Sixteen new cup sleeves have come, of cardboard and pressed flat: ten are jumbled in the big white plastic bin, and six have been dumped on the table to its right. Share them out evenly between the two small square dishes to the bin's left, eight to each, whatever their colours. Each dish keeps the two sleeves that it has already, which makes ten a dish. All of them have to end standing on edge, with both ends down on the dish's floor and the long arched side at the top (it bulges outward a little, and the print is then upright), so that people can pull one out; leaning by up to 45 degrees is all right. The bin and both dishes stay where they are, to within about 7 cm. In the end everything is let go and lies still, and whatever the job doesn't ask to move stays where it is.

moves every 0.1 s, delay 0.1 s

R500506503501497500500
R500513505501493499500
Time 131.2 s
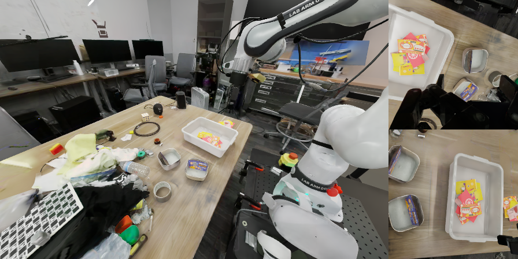C536 R546576399483597481479477405083e637476331

R499530513503484498500
R499545521504476497500
R498564530506466496500
R498577536508459496500
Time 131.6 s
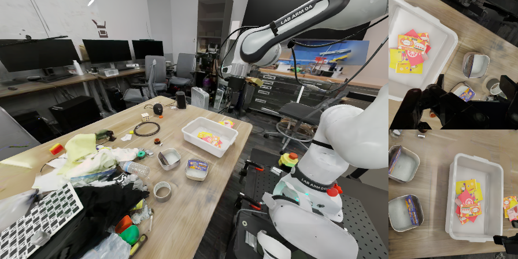C536 R546588404489598481503481402083e628475337

R497585541509455496494
R497587543510453496494
R495586545510452497494
R492584546509452498500
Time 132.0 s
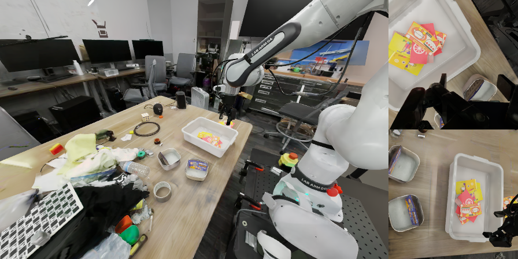C536 R547614414499599488548490413076e608478347

R491580549509453500500
R491577552509455501500
R491566550507460501500
R492556548506465501500
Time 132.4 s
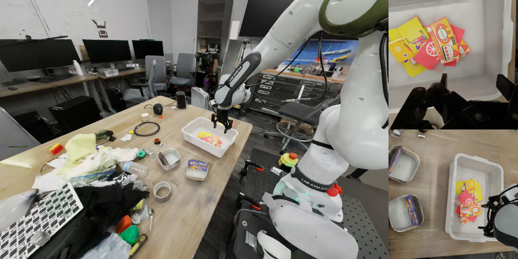C536 R546635426502600497581497442076e590486357

R491540539504474502500
R491527531503481503500
R491514521502489502500
R491506513501494502500
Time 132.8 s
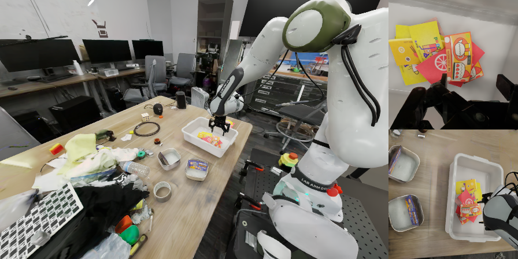C536 R546644433502600499590498457076e583493364

R491501508501497502500
R492500506
R494500505
R495500505
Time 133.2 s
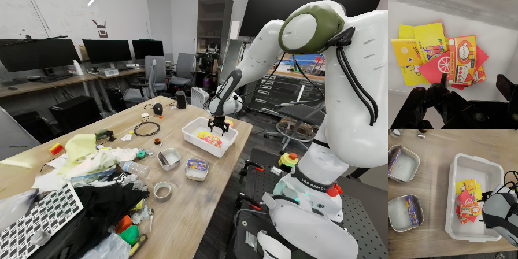C536 R545644434501600500591499459076e582494365

R496500505
R498501504
R499501502
hold
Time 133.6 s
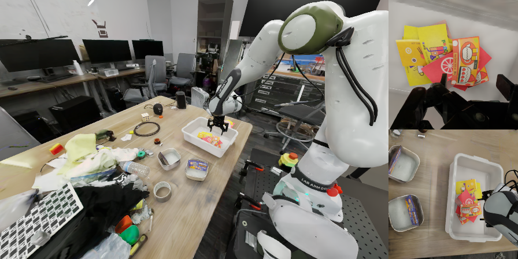C536 R544644435500600500591500459076e582494365

hold
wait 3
R500504500
R500508500500500501500
R500521500501501502500
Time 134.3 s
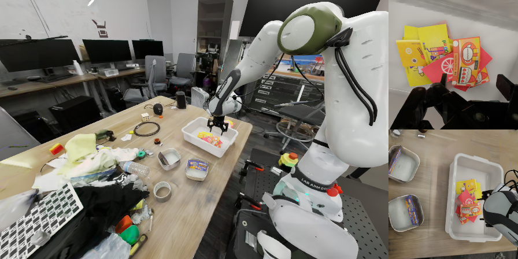C536 R544645435500600500591500459076e581495366

R501532501501501503500
R502541501501501503500
R503546501501501503500
R501541502
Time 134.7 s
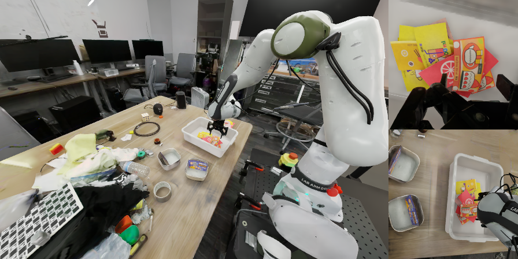C536 R544656434496600502591504458076e579501372

R499533503501500502500
R497521503
R496512503
R497505503
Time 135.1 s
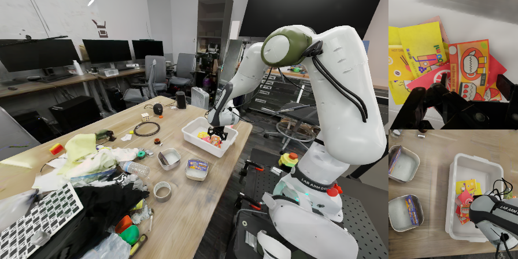C536 R545664435495600502590506458076e578505377

R497501502
R498500501
hold
hold
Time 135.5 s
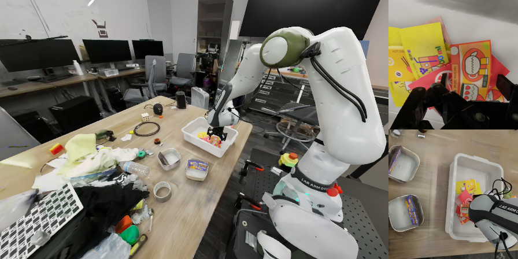C536 R544664435494600502591506458074e578506377

hold
R500500500500500500490
R500500500500500500490
R500500500500500500484
R503502498500500500491
R503503497499500499482
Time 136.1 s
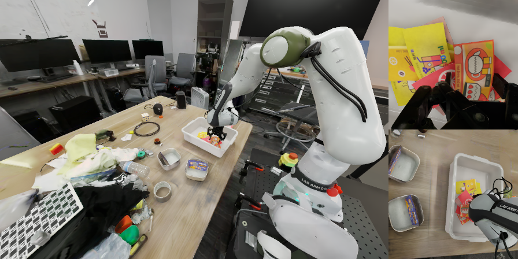C536 R543663436493600503590507458058e578506377

R505505496499500499488
R505501496499500499488
R505498496499501499488
R507488497499509499490
R509478497499517499490
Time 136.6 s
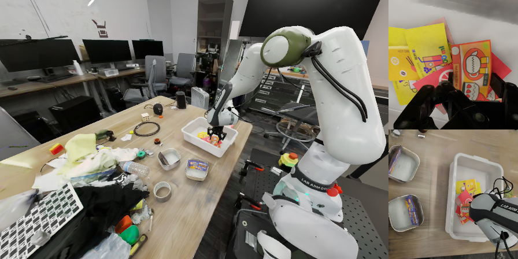C536 R543662436493600503589507455058e578505376

R515464498498535498490
R517451498498549498490
R517441496498561499490
R516436493498568500490
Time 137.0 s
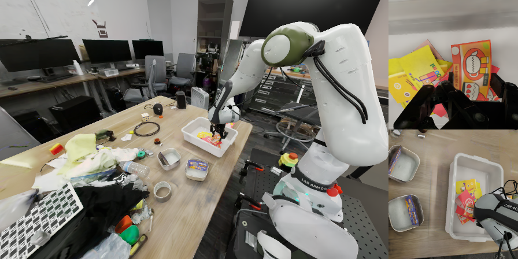C536 R549656439498600505565505424058e577501370

R518438491497572501490
R520441490497575502490
R526450491497576503490
R530458491497576503490
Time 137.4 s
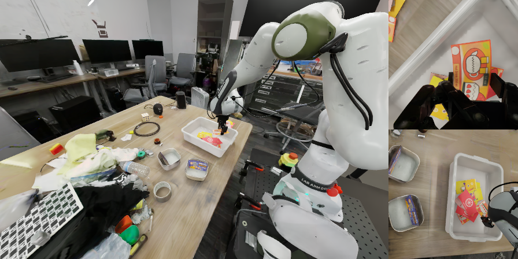C536 R556639441502600505487505401058e578494359

R537470492497576503490
R541480492497576503490
R542489493497574504490
R542494494497571504490
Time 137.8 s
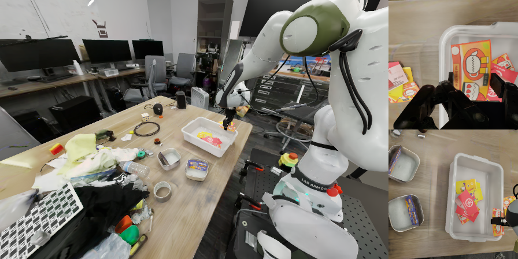C536 R569634442502600503423504437058e579491356

R534502494497559503490
R527509494497548503490
R515515494498532501490
R508519494498520500490
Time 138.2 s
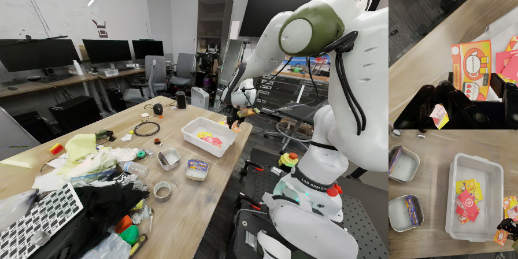C536 R578637442500600501403500477058e579492357

R502516495498511500490
R498512497499507500490
R497505500500505500490
R496501502500504501490
